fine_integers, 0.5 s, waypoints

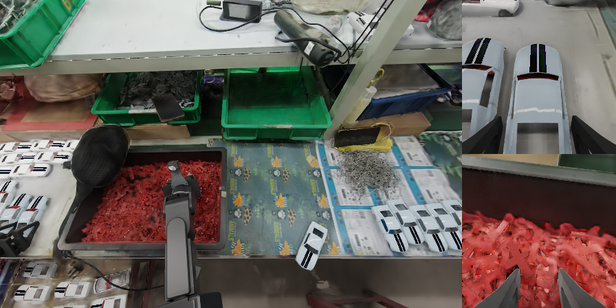R 751 -96 47, 80 18 -57, 22 -98 0, 34. L 605 406 17, 82 1 -57, 1 -100 1, 62. Camera 484 -276 634, 52 3 -85, 0 -100 -4
75134,-9596,4725,-26791,-2912,-14055,3413,60458,40604,1664,27820,265,14554,6161

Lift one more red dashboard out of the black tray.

75133,-8396,3925,-26804,-3153,-13874,3582,59458,39803,3664,27582,145,14833,6315
